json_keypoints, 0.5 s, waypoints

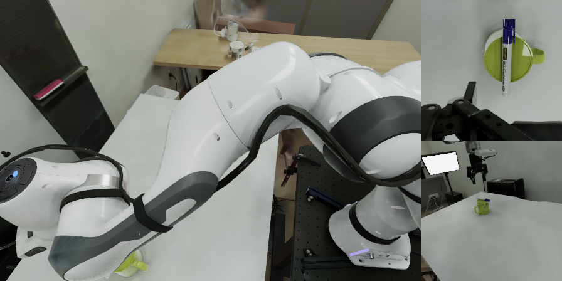R 674 253 220, 0 0 -100, -100 0 0, 84. Camera 373 317 830, 17 -60 -78, -96 -27 0
{"arm": {"points": [674.4, 253.5, 339.8, 726.2, 253.5, 219.6, 621.8, 253.4, 220.0]}}

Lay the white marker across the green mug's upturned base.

{"arm": {"points": [674.7, 253.9, 341.7, 726.5, 253.8, 221.6, 622.4, 253.8, 221.9]}}
